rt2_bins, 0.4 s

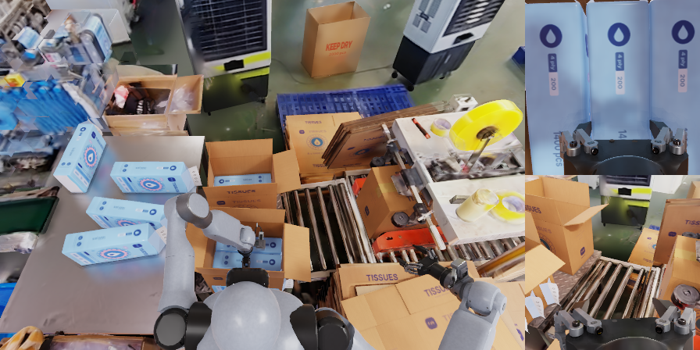R 302 -568 513, 71 39 -58, 50 -87 3, 90. L 374 57 161, -1 -1 -100, -100 4 1, 81. Camera -114 -41 1619, 57 2 -82, 2 -100 -1

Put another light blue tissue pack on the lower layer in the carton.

0 128 128 128 128 128 128 0 129 127 186 128 127 127 1
